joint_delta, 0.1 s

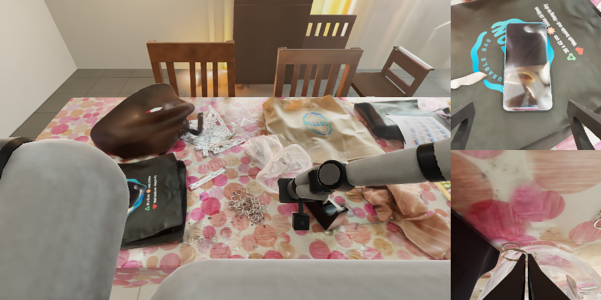R joints -59 37 -99 -86 -69 -3 -35, 464 -141 45, 40 0 -92, 0 100 0, 2. L joints -15 99 -63 -104 66 -23 -10, 355 426 112, 68 -22 -69, -30 -95 1, 88. Torso joints 698. Base. Camera 64 61 658, 70 0 -71, 1 -100 0

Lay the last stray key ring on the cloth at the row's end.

R499500498500501500498498 L500500500500500500500502 B500500500
